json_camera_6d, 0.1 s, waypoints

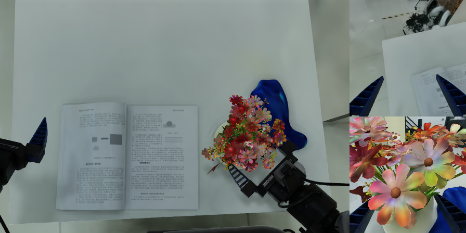R 169 74 978, -69 -65 33, 71 -69 13, 102. L -317 6 821, 17 -68 72, 98 20 -4, 102. Camera 1043, 0 -19 -98
{"right": {"position": [0.169, 0.074, 0.978], "rotation": [-0.144, -0.328, -0.934, 0.712, -0.690, 0.132], "gripper": 0.102}, "left": {"position": [-0.317, 0.006, 0.821], "rotation": [0.117, -0.708, -0.696, 0.979, 0.201, -0.041], "gripper": 0.102}}

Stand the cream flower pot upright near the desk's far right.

{"right": {"position": [0.156, 0.063, 0.983], "rotation": [-0.140, -0.325, -0.935, 0.710, -0.692, 0.134], "gripper": 0.102}, "left": {"position": [-0.317, 0.006, 0.821], "rotation": [0.117, -0.708, -0.696, 0.979, 0.201, -0.041], "gripper": 0.102}}
